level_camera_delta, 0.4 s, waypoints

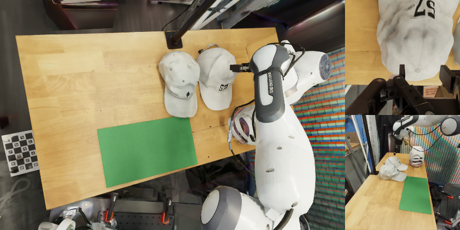R 568 714 306, -7 95 30, -97 0 -22, 50. Camera 886, 37 92 13, 93 -38 0

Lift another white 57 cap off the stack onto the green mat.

R551426445494447489499
